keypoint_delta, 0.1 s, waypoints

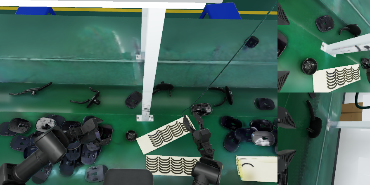R 312 1124 416, -23 32 92, 96 -7 26, 51. L -162 1081 319, 52 77 38, 45 14 -88, 96. Camera 1223, 1 89 45, 100 -1 0

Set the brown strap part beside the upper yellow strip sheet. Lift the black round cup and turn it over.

R458559553513477513506478503 L550512518471516453507523478
